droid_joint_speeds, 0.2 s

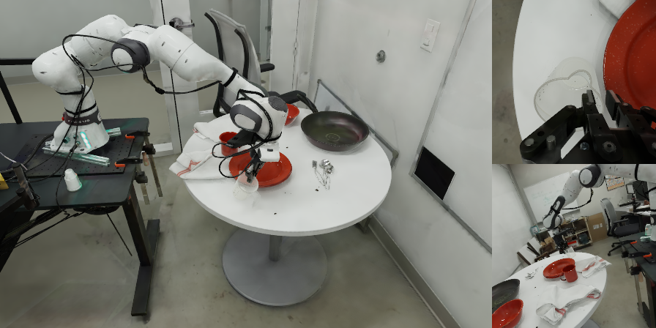R joints -23 60 1 -68 0 114 14, 642 -247 80, -23 13 -97, 59 81 -3, 21. Camera 544 -1257 911, 6 80 -60, 100 -7 0

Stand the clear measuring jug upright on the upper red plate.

[-0.01, 0.01, 0.00, 0.00, 0.01, 0.00, 0.00, 1.00]
